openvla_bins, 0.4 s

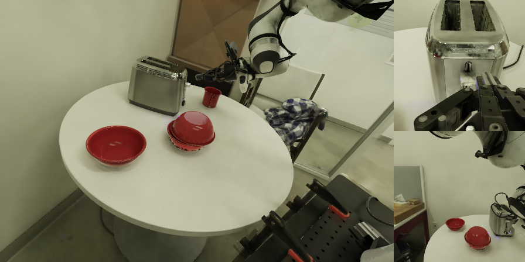R 7 -228 826, -95 7 32, 23 -54 81, 1. Camera 455, 23 -80 -56

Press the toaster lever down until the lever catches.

106 129 133 128 127 128 2
